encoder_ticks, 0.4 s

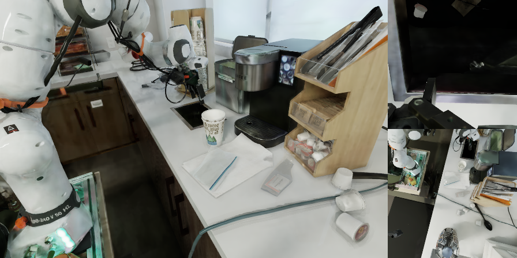R joints 19 25 11 -105 -16 139 40, 608 322 79, 20 0 -98, 1 100 0, 88. Camera 195 -554 480, 34 80 -50, 90 -44 -9
2270,2333,2168,854,1865,3633,2507,88

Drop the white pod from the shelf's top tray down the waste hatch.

2266,2298,2175,833,1874,3617,2502,88
